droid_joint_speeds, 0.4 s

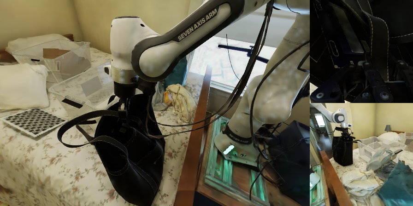R joints 0 1 27 -129 9 133 -7, 473 270 289, 3 12 -99, -50 86 9, 29. Camera 217 557 669, 31 -72 -62, -89 -44 6

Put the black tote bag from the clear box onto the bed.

[0.00, 0.06, 0.00, 0.06, -0.03, -0.04, 0.02, 1.00]
